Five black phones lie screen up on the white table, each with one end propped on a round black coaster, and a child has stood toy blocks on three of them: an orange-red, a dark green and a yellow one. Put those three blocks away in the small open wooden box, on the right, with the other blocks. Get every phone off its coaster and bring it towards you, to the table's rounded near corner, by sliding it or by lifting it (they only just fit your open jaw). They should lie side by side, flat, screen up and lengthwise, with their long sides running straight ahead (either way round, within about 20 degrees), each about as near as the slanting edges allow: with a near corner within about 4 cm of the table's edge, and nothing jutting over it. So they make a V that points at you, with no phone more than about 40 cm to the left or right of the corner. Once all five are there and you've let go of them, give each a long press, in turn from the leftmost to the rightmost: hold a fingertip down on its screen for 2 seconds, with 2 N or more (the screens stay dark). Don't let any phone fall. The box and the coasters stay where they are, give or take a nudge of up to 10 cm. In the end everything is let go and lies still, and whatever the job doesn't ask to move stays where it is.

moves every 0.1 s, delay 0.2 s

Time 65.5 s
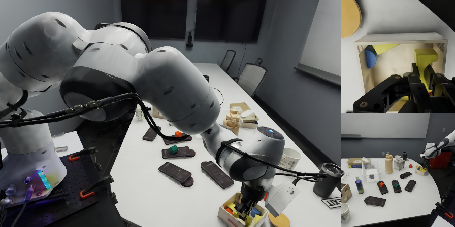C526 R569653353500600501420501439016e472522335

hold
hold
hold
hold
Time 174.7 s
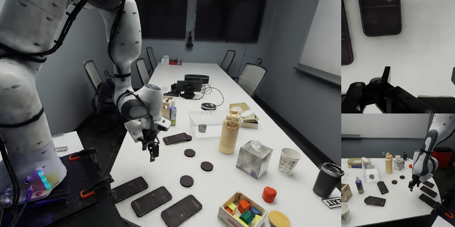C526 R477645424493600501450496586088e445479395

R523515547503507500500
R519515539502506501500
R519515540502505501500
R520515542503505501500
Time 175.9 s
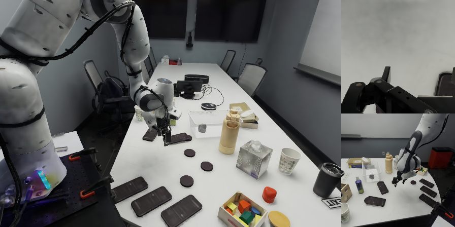C526 R494645456499599510458490590088e447488404

R525517545502506500500
R521517537501505500500
R522518538501505500500
R523519539502506500500
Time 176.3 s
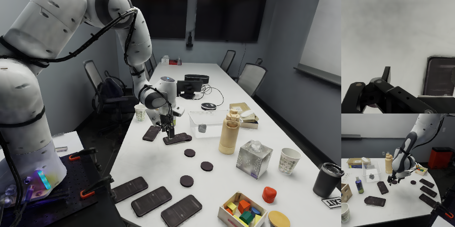C526 R499645467501599513461488591088e447492408

R526519543502506500500
R522519535502505500500
R523522536501505500500
R522525536501505500500
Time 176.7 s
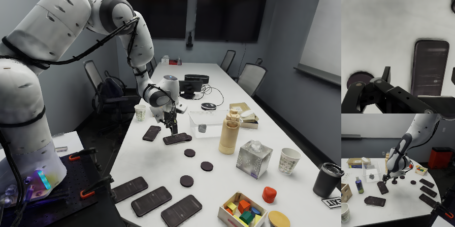C526 R504645477503599516464486592088e447497412

R522526537501505500500
R518525529501504501500
R515530522500503501500
R513533516
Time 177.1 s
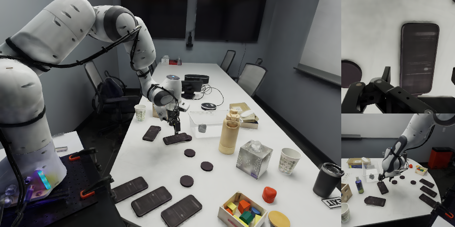C526 R509646487506598518466485593088e448503416

R511534513
R509531511
R507529508
R505527505
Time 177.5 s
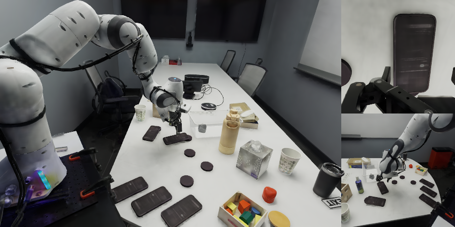C526 R512649491506598518467484593088e449508418

R505527503
R504527502
R504527502
R503526502
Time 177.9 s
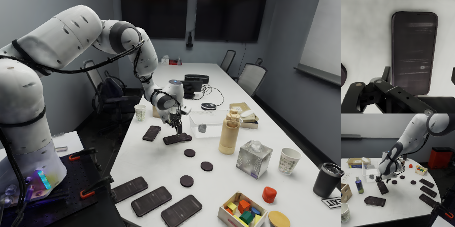C526 R512653492506598519467484593088e450512419

R503523502
R503520502
R503518502
R503517502
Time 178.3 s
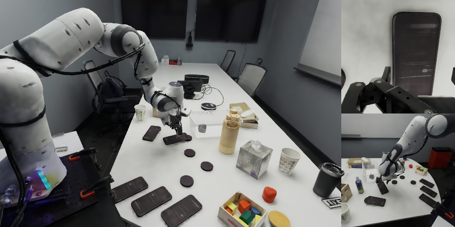C526 R513656492506598518467485593088e450515420

R503515501
R503511501
R502505501
hold
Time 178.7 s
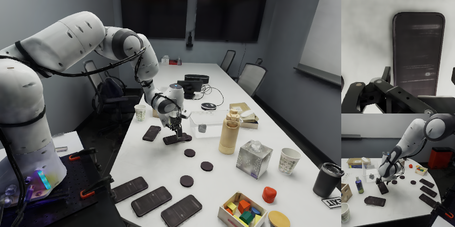C526 R513660492505598518468485594088e451518420

R500497501
R499497500
R499497499
R499498498
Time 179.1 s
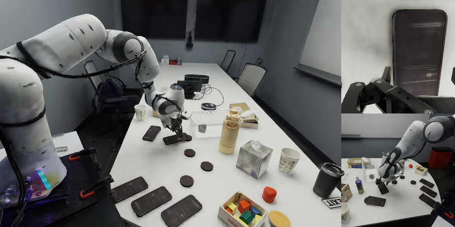C526 R514661493505598518469485594088e451520421

R499498498
R498498498
R498498498
R498498498
R498498498
R498498498
R498498498
R498498498
R498498498
R498499498
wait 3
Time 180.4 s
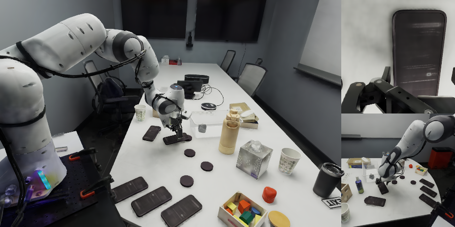C526 R513660493505598517469485594088e451519421

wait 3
R501505501
R502509502
R502509502
R502512502
R502515502
R502515503
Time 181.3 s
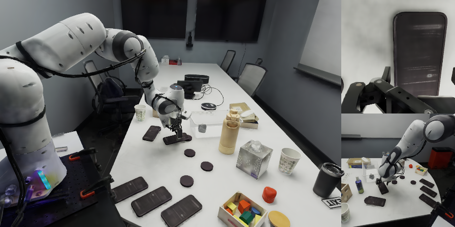C526 R513661492505598517469485594088e451519421

R503514504
R504512506
R505511508500500499500
R505510509499500498500
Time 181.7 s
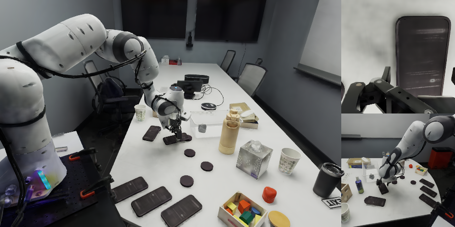C526 R512662491504599516469486594088e451520421

R506511509497500497500
R506512508495500497500
R506512507493500496500
R507513507492500496500
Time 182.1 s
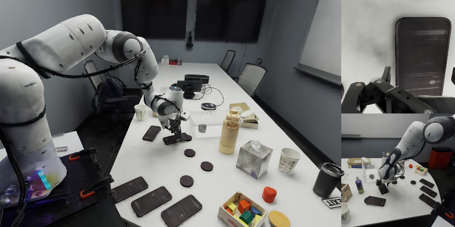C526 R512663492505599515468487594088e450520422

R508513506491500496500
R509514505491500495500
R510513505494499496500
R509512505496499497500
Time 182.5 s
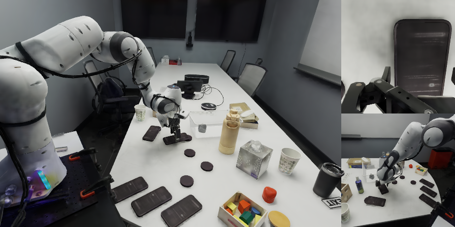C526 R511664492507600507469495595088e446522426

R509512504498499498500
R509511503
R509510503
R508508505
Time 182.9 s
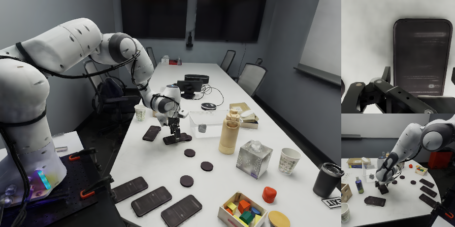C526 R511664492508600504468499595088e444524427

R506505506
R505501506
R503498504
R502497502
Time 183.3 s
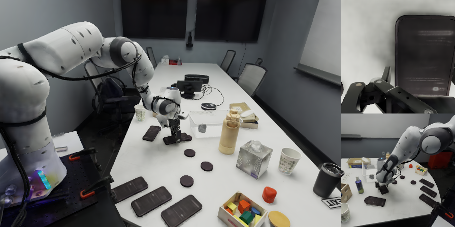C526 R513667492510600502468501595088e444527428

R500497500
R498498499
R497499499
R497499499
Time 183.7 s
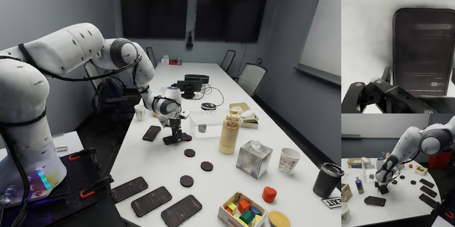C526 R514667493510599503468500595088e444528428

R497499499
R497499499
R497499499
R498499499
R498499498
R499499498
R499499498
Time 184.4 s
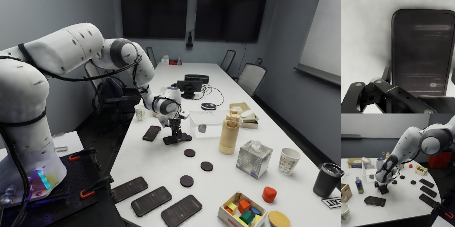C526 R514667493510599503468500595088e445528427

R499498499
R499498499
R499498500
R499498500
R499498500
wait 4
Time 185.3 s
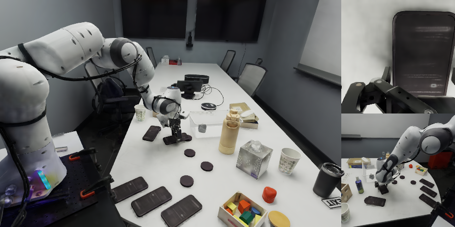C526 R513667493509600503468500595088e445527427

R501501500500500499460
R501501500500500499460
R501500501500500499460
R501500501500500499460
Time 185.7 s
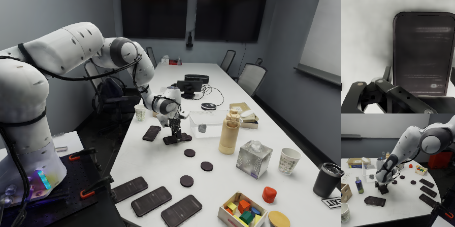C526 R513667493509600503468500595086e445527427

R501500501500500499460
R501500501500500499460
hold
hold
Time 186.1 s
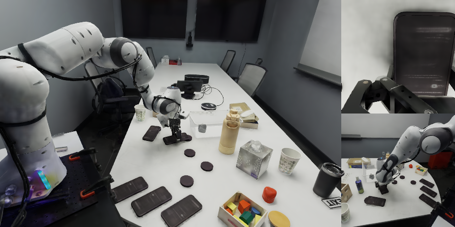C526 R513667493509600503468500595078e444527427

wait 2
R501493500
R501486500
R499476497
R496467493
R487465482499499501490
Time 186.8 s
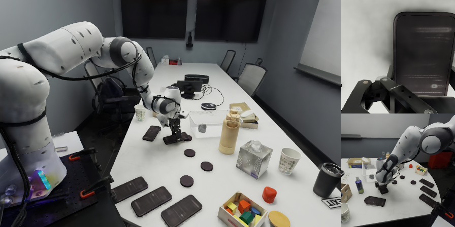C526 R513666493510599503467500595078e444527428

R478466472499498502490
R479475474499498502490
R474482469499496502490
R471487465499495503490
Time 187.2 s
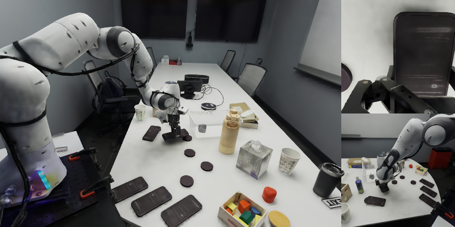C526 R511658490511599503468501595078e443517427

R466490461499494503490
R472491469500494503490
R472491469500494503490
R471490468501494503490
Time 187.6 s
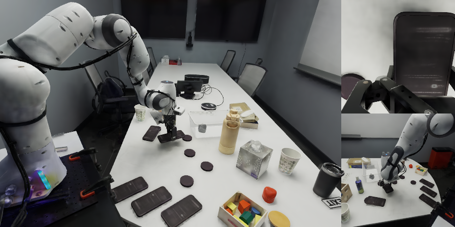C526 R505656482510600502466502594078e441509425

R469491464501494503490
R475491471501495503490
R475491470501494503490
R474491470501494503490
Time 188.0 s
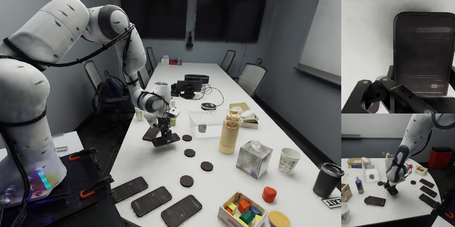C526 R496656471508600501462502592078e440502422

R471491466501494503490
R477491473501495502490
R476491472501494502490
R475491471501494502490
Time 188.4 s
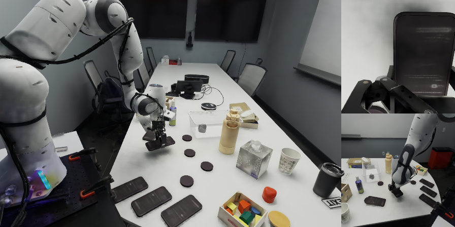C526 R488656462506600501458502591078e439497419

R472491467501494503490
R478491474501495502490
R478491473501494502490
R477491472501494502490
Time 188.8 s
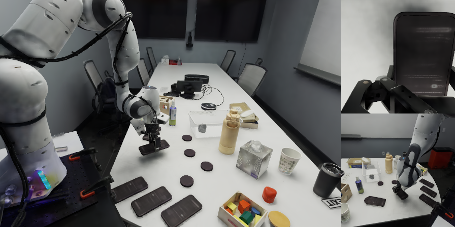C526 R481656454505600501455502589078e439494417

R474492468501494502490
R480492474501495502490
R480492473501495502490
R479493473501494502490
